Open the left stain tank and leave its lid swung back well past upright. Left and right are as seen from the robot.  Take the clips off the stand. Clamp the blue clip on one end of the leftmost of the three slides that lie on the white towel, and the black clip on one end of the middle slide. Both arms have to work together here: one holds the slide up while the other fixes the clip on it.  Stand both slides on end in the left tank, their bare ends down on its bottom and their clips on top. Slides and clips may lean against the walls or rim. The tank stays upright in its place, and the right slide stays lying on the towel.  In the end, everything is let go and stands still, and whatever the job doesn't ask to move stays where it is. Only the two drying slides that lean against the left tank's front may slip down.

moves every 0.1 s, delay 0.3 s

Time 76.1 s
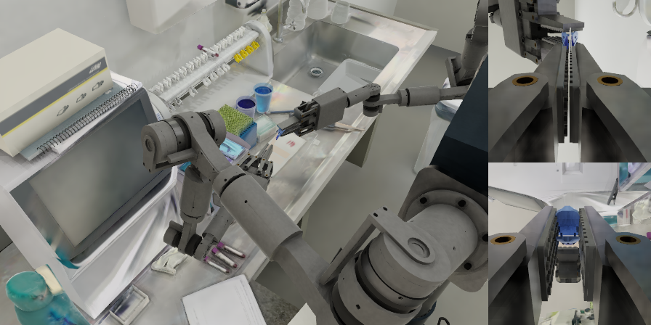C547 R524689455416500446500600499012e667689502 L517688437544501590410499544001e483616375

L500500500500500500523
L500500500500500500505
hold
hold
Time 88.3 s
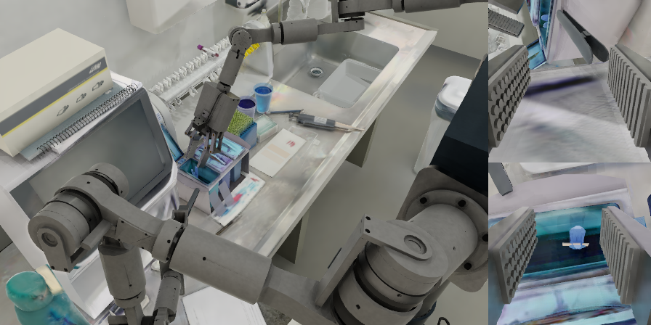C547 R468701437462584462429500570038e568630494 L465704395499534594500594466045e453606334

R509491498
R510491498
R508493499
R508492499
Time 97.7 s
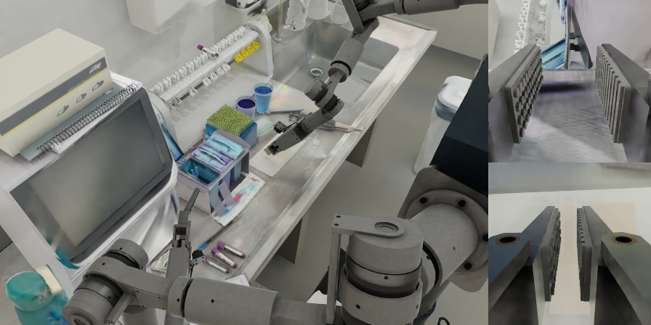C547 R519734480456582537565501576008e582640512 L464712399498501600499600499031e456639325

R500502501 L500499506
L500500504
R500502500 L500500503
R500503500 L500500504
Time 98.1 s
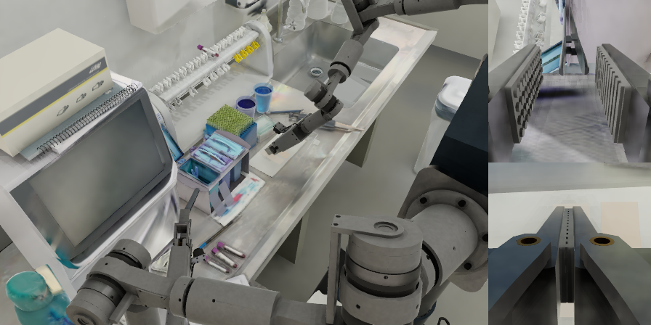C547 R519734479456582536564501576000e582640512 L464712401498501600499600499031e456640326

R501503500 L500500504
R501502499 L501500504
L501500503
R501501499 L500500501500500500495
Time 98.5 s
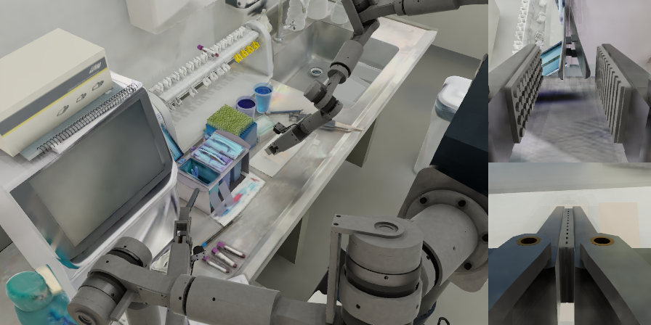C547 R519735480456582536565501576000e582641512 L464712403498501600499600499031e456639327

R502501499 L500499500500500500495
R502501499 L500500500500500500493
R502501499 L500500500500500500493
R502500499 L501500500500500500495
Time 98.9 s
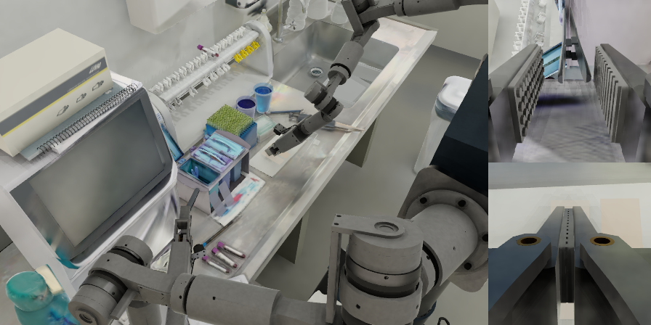C547 R519736479456582536564501577000e582641512 L464712404498500600499600500027e457639327

R502500498 L500500500500500500493
R501501499 L500500500500500500493
R501501499 L500500500500500500495
R502501498
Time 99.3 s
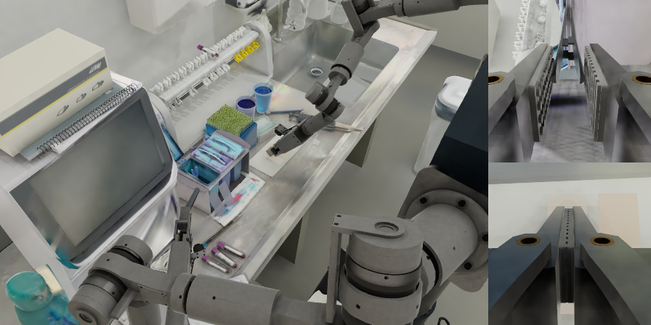C547 R520736479456582537564501576000e582642512 L464711404498500600499600500017e457639327

R502501499
R502501499
R502501499
R501500499
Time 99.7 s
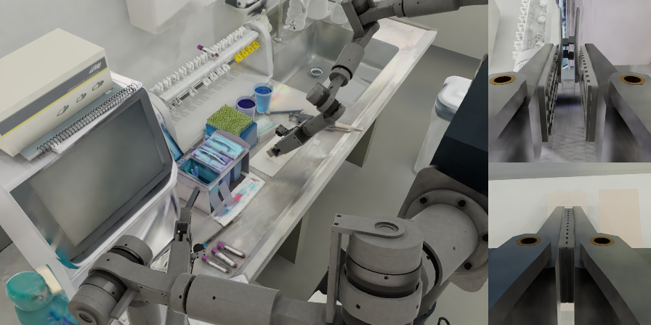C547 R521736479456582537564501576000e582642512 L464711404498500600499600500012e457639327

hold
hold
hold
hold
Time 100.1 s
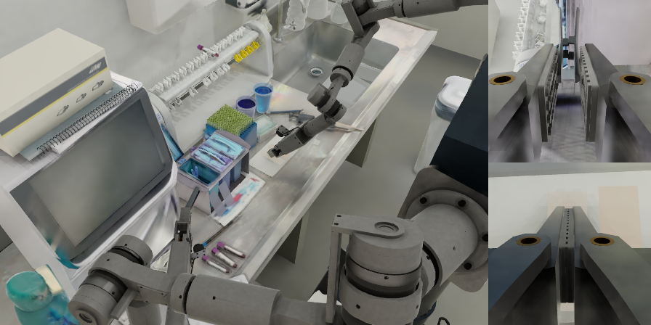C547 R521736478455582537564501576000e582642511 L464711404498500600499600500012e457639327

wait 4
R501500499
R502500498
R502500499
R502500499
R502500498
hold
R501500499
R502500499
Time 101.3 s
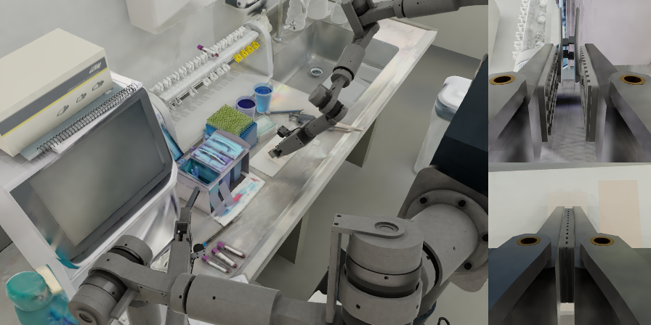C547 R522736478455582537564501576000e582642511 L464711404498500600499600500012e457639327

R502500498
R502500498
R502501499
hold
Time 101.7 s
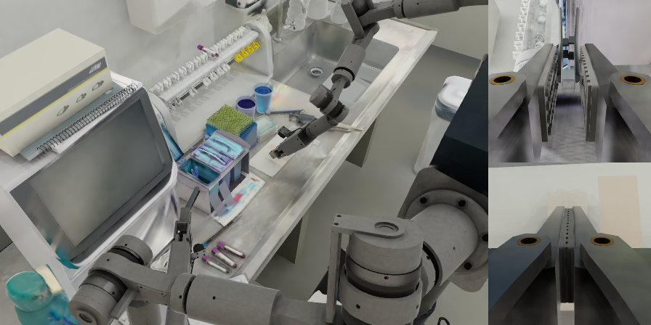C547 R522736477455582537564501576000e582643511 L464711404498500600499600500012e457639327

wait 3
R502500498 L500500494
R504500496 L500500488
R503500497 L500500492
R503500497 L500500491
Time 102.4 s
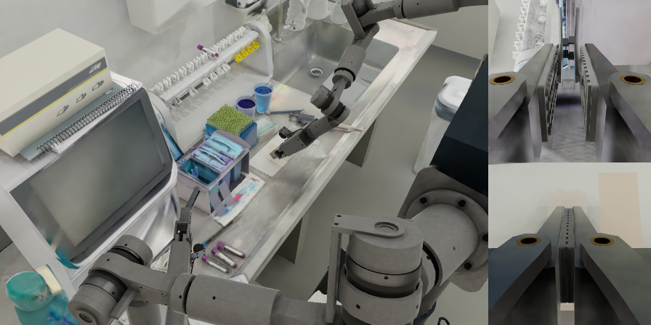C547 R523736477455582537565501576000e582643511 L464711404498500600499600500012e457639327

R504500496 L500499487
R504500496 L499500487
R503500497 L500495492
R502500498 L500489495
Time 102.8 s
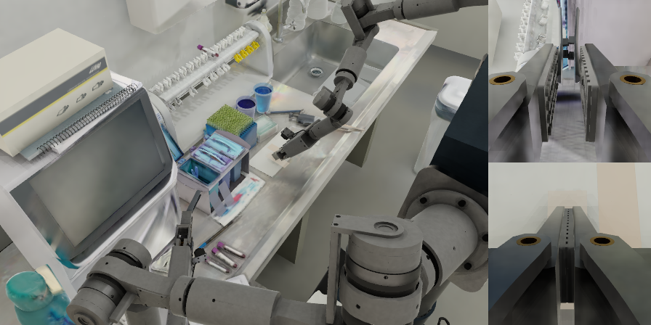C547 R525736475456582537565501576000e582644510 L465711400499500600499600500012e456639326

L499487496
R501500499 L499486496
R501500498 L500486496
R501500498 L500487496
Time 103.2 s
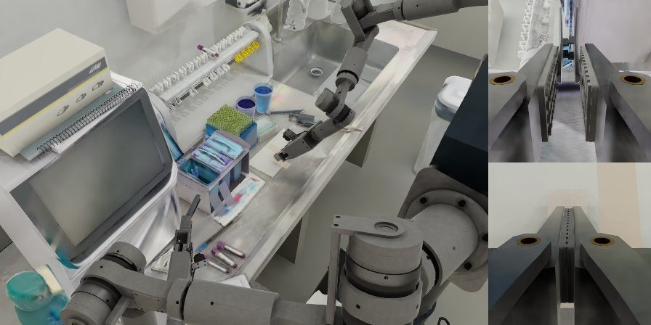C547 R526736474456582537565501576000e582644510 L465708396499501600500600499012e455637323

L499491497
L503493501
L509492503500501500500
L511491503500502500500
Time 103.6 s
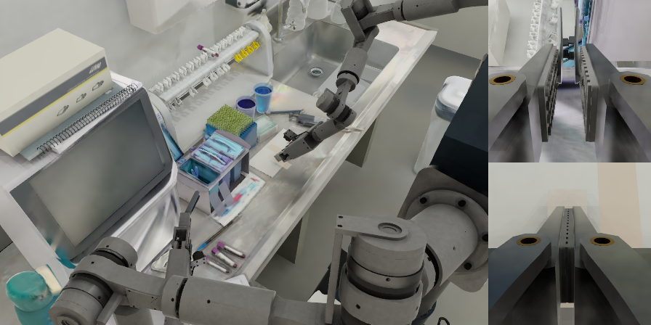C547 R526736474456582537565501576000e582644509 L466704394499501600500600499012e453633322

L510491503500502500500
L510491503
L509491504500502500500
L509491504
